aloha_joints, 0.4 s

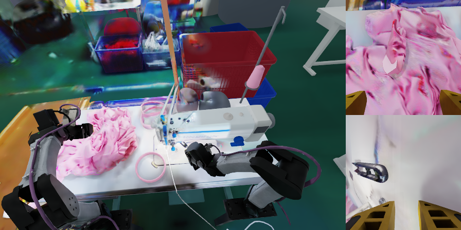R joints 47 92 30 13 13 105, 267 -80 113, 61 31 -73, -65 -34 -69, 19. L joints 26 81 65 -34 20 21, 367 426 287, 69 -4 -72, -5 -100 1, 68. Camera -91 11 907, 62 -3 -78, -8 -100 -3
[0.454, 1.420, 1.141, -0.592, 0.348, 0.369, 0.73, 0.822, 1.599, 0.516, 0.235, 0.235, 1.825, 0.20]

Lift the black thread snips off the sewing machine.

[0.454, 1.420, 1.141, -0.592, 0.348, 0.369, 0.73, 0.790, 1.634, 0.550, 0.256, 0.210, 1.790, 0.21]
